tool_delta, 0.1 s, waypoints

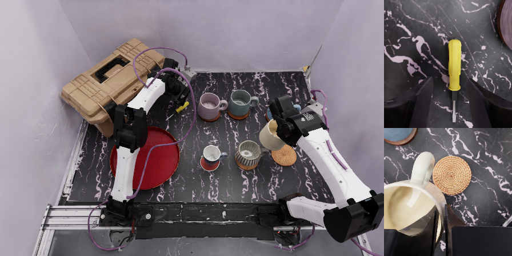R 338 745 411, 52 73 45, 64 2 -77, 9. L -79 883 690, 38 84 38, 71 0 -71, 42. Camera 947, -2 86 52, 100 2 0

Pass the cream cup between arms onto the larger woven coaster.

R509524523478509506491 L504500497500502499499
